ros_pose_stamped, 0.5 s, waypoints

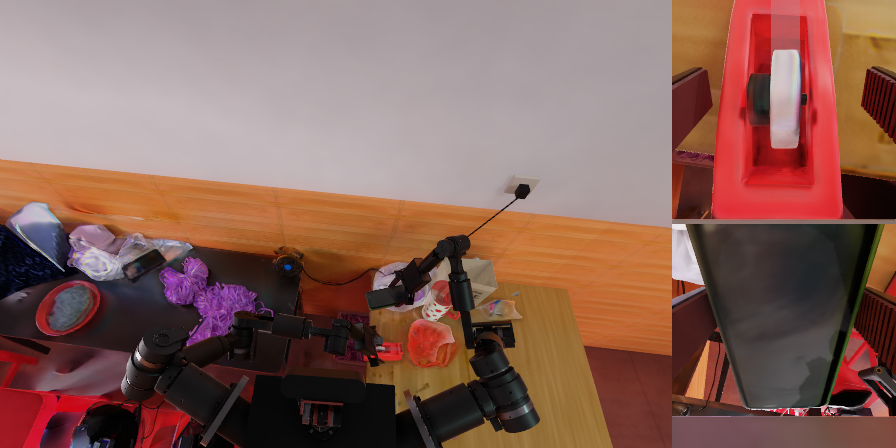R 434 -244 134, -9 32 -94, -96 -27 0, 78. L 246 -203 24, 3 -47 -88, -100 -8 1, 84. Camera -146 -12 1464, 57 1 -82, 6 -100 3
right_pose: {position: {x: 0.4343, y: -0.2436, z: 0.1343}, orientation: {x: -0.786, y: 0.594, z: 0.134, w: 0.101}}
right_gripper: {position: 0.0779}
left_pose: {position: {x: 0.2457, y: -0.2029, z: 0.0243}, orientation: {x: 0.714, y: -0.656, z: 0.176, w: 0.170}}
left_gripper: {position: 0.0843}

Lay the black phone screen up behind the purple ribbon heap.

right_pose: {position: {x: 0.4342, y: -0.2438, z: 0.1342}, orientation: {x: -0.786, y: 0.595, z: 0.133, w: 0.102}}
right_gripper: {position: 0.0640}
left_pose: {position: {x: 0.2469, y: -0.1863, z: 0.0836}, orientation: {x: 0.714, y: -0.658, z: 0.174, w: 0.165}}
left_gripper: {position: 0.0853}
